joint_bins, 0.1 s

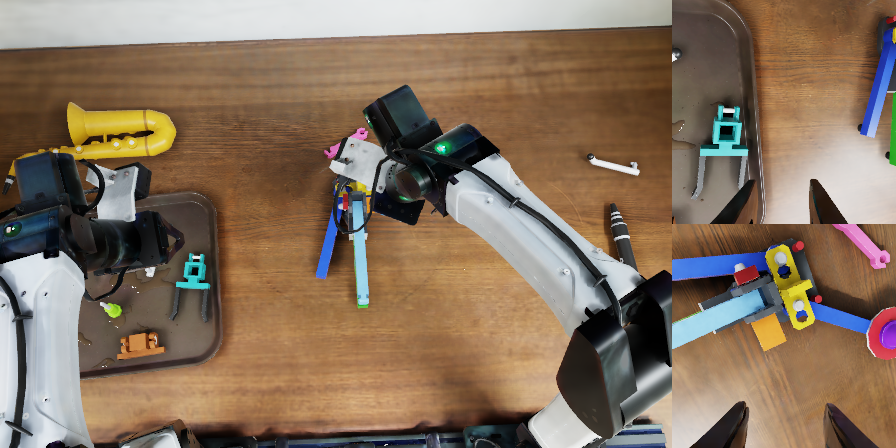R joints 29 101 83 -52 5 -38, 363 -61 151, 34 9 -94, 88 -38 28, 36. L joints 16 78 64 -61 27 7, 285 251 181, 34 -37 -87, 3 -92 40, 25. Camera 27 35 890, 36 -1 -93, -4 -100 0

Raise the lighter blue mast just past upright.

135 122 119 130 132 147 98 122 120 121 133 120 131 69
